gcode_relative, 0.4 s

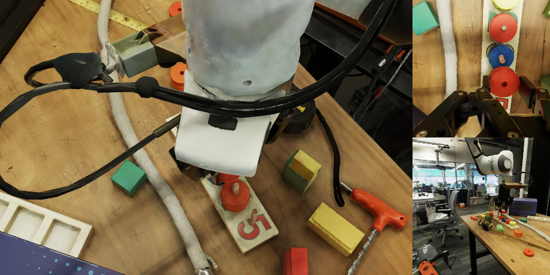R 590 88 78, -1 0 -100, -95 32 1, 35. Camera 777 203 560, -36 -29 -88, -66 75 2

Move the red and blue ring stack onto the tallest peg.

G91 G1 X8.6 Y25.7 Z2.7 A0.0 B0.0 C0.0 S17.4
